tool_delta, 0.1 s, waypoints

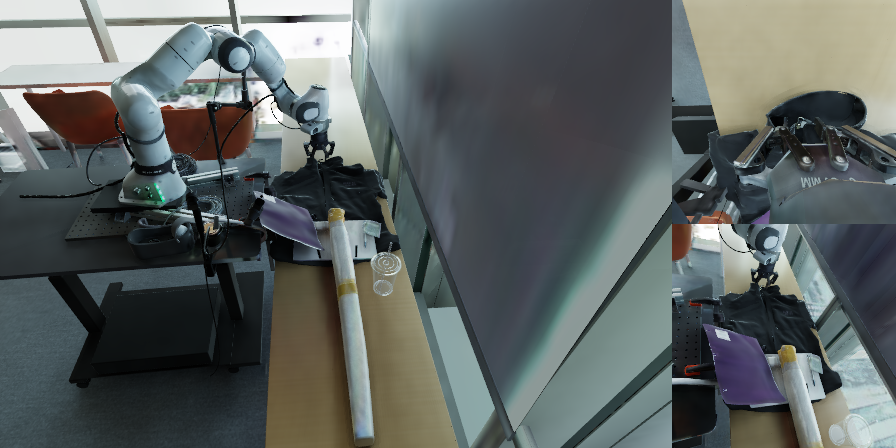R -75 956 1515, -1 100 -1, 100 1 9, 51. Camera 997, 0 66 75, 100 0 0

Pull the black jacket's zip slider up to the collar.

R501501499499500501499
